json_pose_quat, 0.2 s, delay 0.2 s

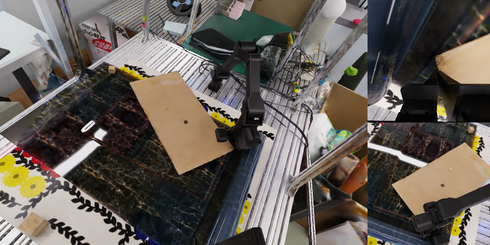R 298 223 15, -2 -1 -100, 60 -80 0, 0. Camera 891 190 797, -57 -21 -79, -50 86 13
{"arm": {"position": [0.298, 0.223, 0.015], "rotation": [0.004, 0.948, 0.318, -0.011], "gripper": 0.000}}

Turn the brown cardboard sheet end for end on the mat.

{"arm": {"position": [0.317, 0.212, 0.015], "rotation": [0.000, 0.956, 0.292, -0.003]}}
